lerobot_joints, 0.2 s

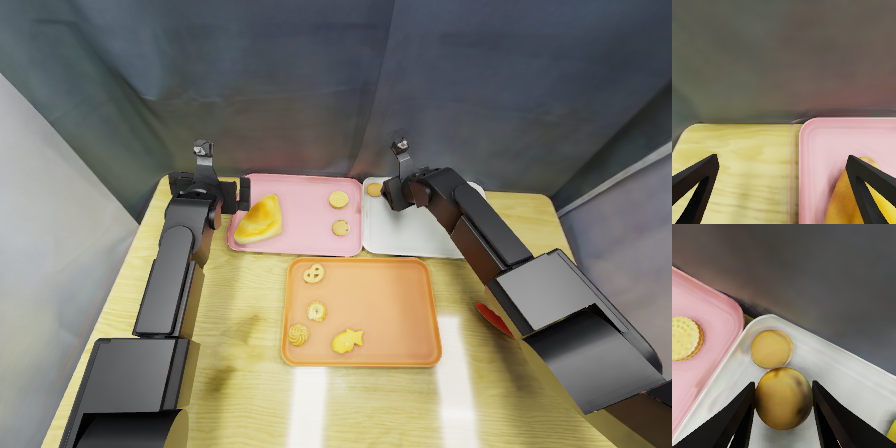R joints -23 13 28 -69 -22 7 46, 637 -118 51, 55 29 -78, 46 -89 -1, 43. L joints 7 -8 0 86 0 0 -35, 614 262 109, 85 8 -52, 1 -99 -14, 99. Torso joints 34. Base. Camera 215 25 615, 50 -2 -86, 0 -100 2
{"right_j1.pos": -22.8, "right_j2.pos": 13.4, "right_j3.pos": 28.0, "right_j4.pos": -69.0, "right_j5.pos": -21.8, "right_j6.pos": 7.2, "right_j7.pos": 45.6, "right_grip.pos": 43, "left_j1.pos": 6.5, "left_j2.pos": -7.7, "left_j3.pos": -0.5, "left_j4.pos": 86.3, "left_j5.pos": -0.3, "left_j6.pos": 0.1, "left_j7.pos": -34.7, "left_grip.pos": 99, "t1.pos": 33.6, "forward.pos": 0.0, "left.pos": 0.0, "turn_left.pos": 0.0}

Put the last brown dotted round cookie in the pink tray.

{"right_j1.pos": -22.6, "right_j2.pos": 13.9, "right_j3.pos": 27.6, "right_j4.pos": -69.8, "right_j5.pos": -22.0, "right_j6.pos": 7.2, "right_j7.pos": 45.6, "right_grip.pos": 38, "left_j1.pos": 6.5, "left_j2.pos": -7.7, "left_j3.pos": -0.5, "left_j4.pos": 86.3, "left_j5.pos": -0.3, "left_j6.pos": 0.1, "left_j7.pos": -34.7, "left_grip.pos": 99, "t1.pos": 33.6, "forward.pos": 0.0, "left.pos": 0.0, "turn_left.pos": 0.0}
